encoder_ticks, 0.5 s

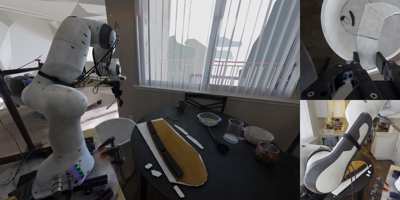R joints 31 33 24 -105 -16 135 48, 390 513 210, -1 1 -100, -27 96 1, 32. Camera 57 -507 627, 52 76 -39, 83 -56 0
2399,2418,2319,850,1866,3580,2591,32

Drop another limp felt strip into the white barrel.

2415,2442,2313,881,1851,3572,2612,0
